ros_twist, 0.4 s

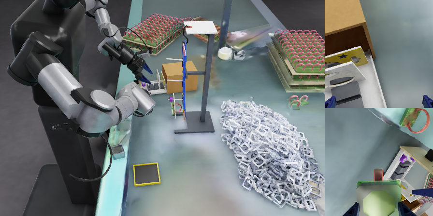R 315 34 135, -3 72 -69, -57 56 60, 40. L 343 270 118, 71 -2 -70, -10 -99 -7, 86. Camera 384 -1032 962, 1 78 -63, 100 -2 -1

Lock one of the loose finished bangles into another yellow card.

right_twist: {linear: {x: 0.000, y: 0.000, z: 0.000}, angular: {x: 0.00, y: 0.00, z: 0.00}}
right_gripper: {position: 0.028}
left_twist: {linear: {x: 0.023, y: 0.072, z: -0.010}, angular: {x: -0.07, y: 0.07, z: 0.36}}
left_gripper: {position: 0.087}
